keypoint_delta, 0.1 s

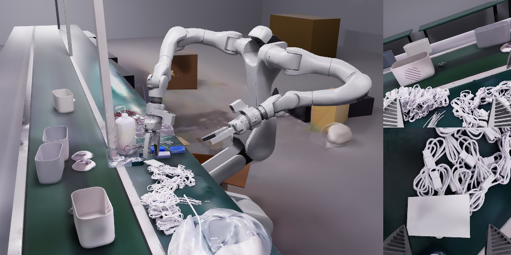R -187 756 1703, -10 96 -27, -35 -29 -89, 105. L 70 619 1537, -87 36 -33, -23 30 93, 119. Camera 819, 0 34 94, 100 0 0

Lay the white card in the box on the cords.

R501520505499501502497497494
